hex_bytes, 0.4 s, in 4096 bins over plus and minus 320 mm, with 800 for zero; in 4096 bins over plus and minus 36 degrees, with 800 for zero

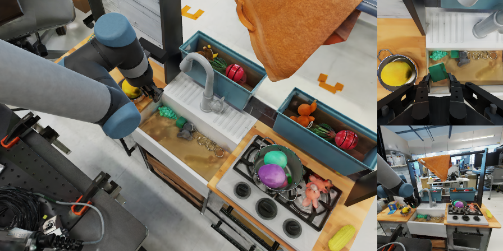R -116 679 458, 14 99 10, 78 -5 -62, 30. Camera 772, 0 89 46, 100 0 0

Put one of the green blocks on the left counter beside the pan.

6C44ED6358C982161EFFF
